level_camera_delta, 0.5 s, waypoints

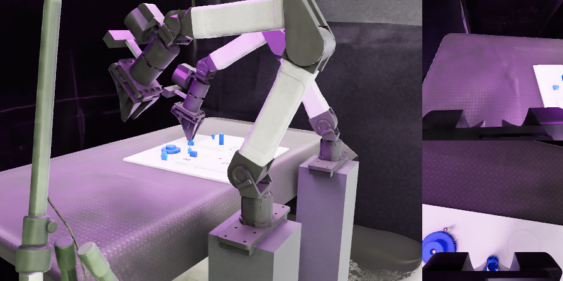R -68 348 1373, -40 90 17, 39 0 92, 17. L -181 183 919, -63 67 40, 53 -1 85, 28. Camera 382, 0 25 97, 100 0 0

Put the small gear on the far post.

R501493499501500501483 L500500500500500500499
